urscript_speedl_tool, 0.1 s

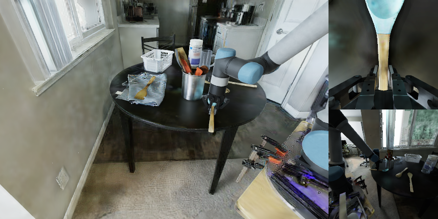R 255 463 666, 0 100 0, 97 0 -25, 17. Camera 486, 1 57 82, 100 -2 0

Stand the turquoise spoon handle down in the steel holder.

speedl(in_tool([-0.001, 0.002, -0.069, 0.00, -0.01, 0.49]), a=5)
rq_move(255)
